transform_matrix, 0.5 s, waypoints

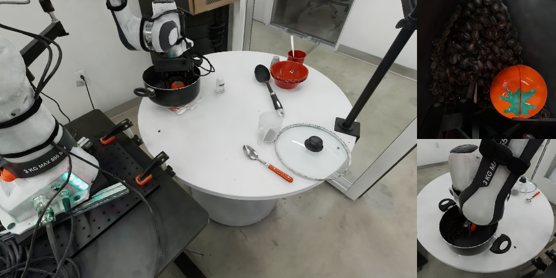R 515 205 42, 0 1 -100, -71 70 1, 88. Camera 58 -464 602, 45 48 -75, 70 -71 -4
matrix: -0.702 -0.712 0.003 0.515 -0.712 0.702 0.014 0.205 -0.012 0.008 -1.000 0.042; gripper: 0.088

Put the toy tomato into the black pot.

matrix: -0.700 -0.714 0.000 0.512 -0.714 0.700 0.004 0.204 -0.003 0.002 -1.000 0.116; gripper: 0.087
